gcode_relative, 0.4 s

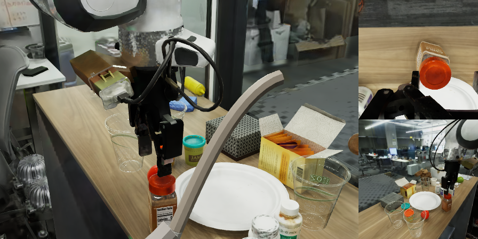R 448 17 139, 0 1 -100, 1 100 1, 60. Camera 204 -490 472, 45 79 -42, 87 -50 0

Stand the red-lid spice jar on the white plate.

G91 G1 X0.5 Y0.0 Z-0.7 A0.0 B0.0 C0.0 S59.8
